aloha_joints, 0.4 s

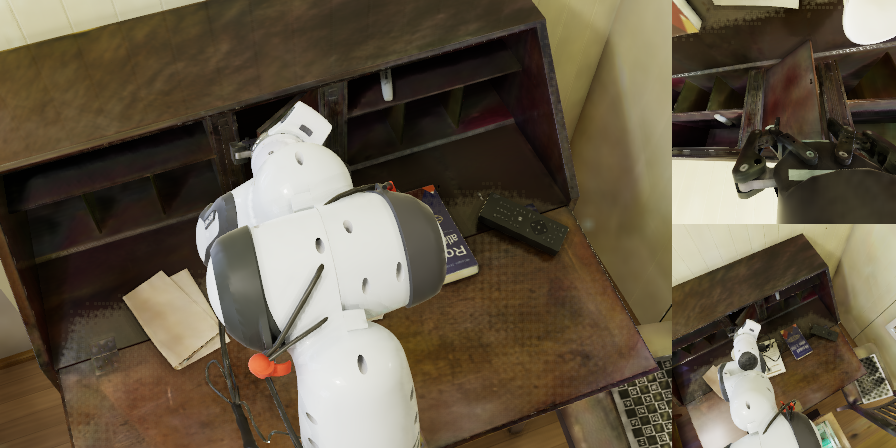R joints -5 20 0 -132 7 204 -4, 695 -80 184, 77 -11 -63, 15 99 1, 84. Camera -158 84 1198, 53 -17 -83, -32 -95 -1
[-0.084, 0.341, 0.001, -2.311, 0.124, 3.552, -0.061, 0.96]

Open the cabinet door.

[-0.165, 0.296, 0.026, -2.342, 0.055, 3.511, -0.037, 0.95]
